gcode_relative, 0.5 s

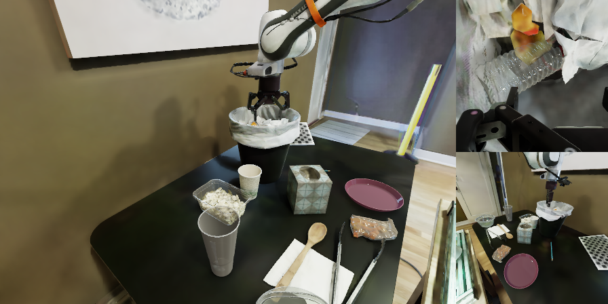R 659 -65 271, 0 0 -100, -71 -71 0, 89. Camera 209 603 553, 63 -63 -46, -72 -69 -3

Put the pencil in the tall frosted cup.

G91 G1 X-39.8 Y-47.3 Z59.9 A6.5 B-4.2 C-16.6 S48.4
